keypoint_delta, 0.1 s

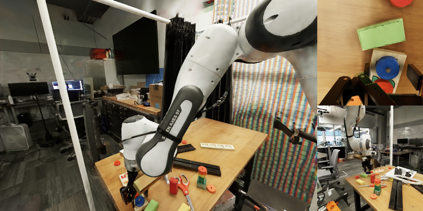R -90 484 407, 0 100 0, -73 0 -69, 57. Camera 511, -1 24 97, 100 3 0

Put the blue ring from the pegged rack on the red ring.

R502500500503500502496500496
